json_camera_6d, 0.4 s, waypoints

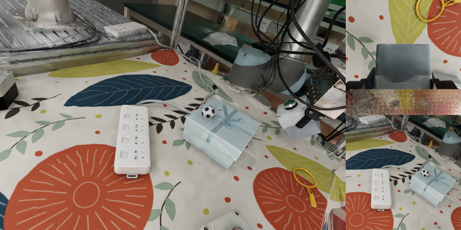R 315 3 491, -26 69 68, -46 53 -71, 70. Camera 368, 21 -76 -61
{"arm": {"position": [0.315, 0.003, 0.491], "rotation": [0.846, 0.501, -0.181, -0.464, 0.526, -0.713], "gripper": 0.070}}

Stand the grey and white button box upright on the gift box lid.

{"arm": {"position": [0.249, -0.003, 0.460], "rotation": [0.588, 0.804, 0.086, -0.545, 0.472, -0.693], "gripper": 0.029}}
